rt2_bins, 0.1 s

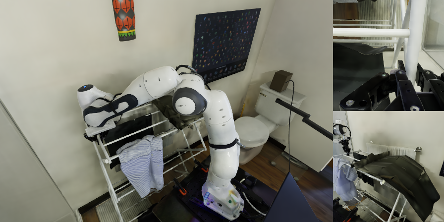R 574 328 238, 3 3 -100, 19 98 3, 15. Camera -177 556 964, 56 -57 -60, -71 -70 0

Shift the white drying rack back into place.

0 127 128 127 128 127 127 255
